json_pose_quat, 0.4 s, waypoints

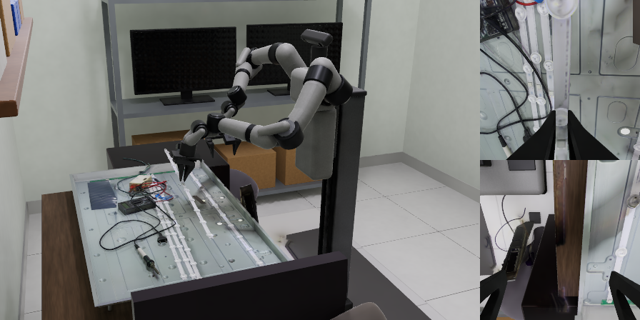R 300 -190 162, -1 -1 -100, 100 -3 -1, 89. L 526 33 169, 21 0 -98, -98 6 -21, 10. Camera 912 1701 859, -32 -88 -34, -94 34 0
{"right": {"position": [0.300, -0.190, 0.162], "rotation": [0.001, -0.716, -0.698, 0.009], "gripper": 0.089}, "left": {"position": [0.526, 0.033, 0.169], "rotation": [0.076, -0.681, 0.724, -0.075], "gripper": 0.010}}

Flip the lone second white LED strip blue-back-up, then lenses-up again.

{"left": {"position": [0.507, 0.043, 0.088], "rotation": [0.001, -0.691, 0.723, -0.001], "gripper": 0.005}}
